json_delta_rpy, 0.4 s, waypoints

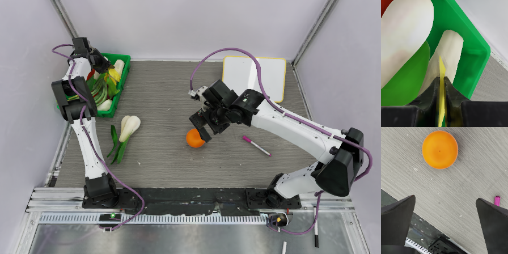R 215 -66 177, 36 32 -88, 67 -74 0, 88. L 634 410 72, 75 -11 -65, 39 -72 57, 3. Camera -155 20 836, 50 -1 -87, 0 -100 1

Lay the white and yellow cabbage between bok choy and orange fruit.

{"right": {"position": {"x": -0.2, "y": -0.1, "z": 0.6}, "rotation": {"roll": -0.1, "pitch": 0.1, "yaw": -0.8}, "grip": 1.00}, "left": {"position": {"x": 4.6, "y": 0.1, "z": 11.1}, "rotation": {"roll": -0.3, "pitch": -2.1, "yaw": -0.2}, "grip": 0.00}}
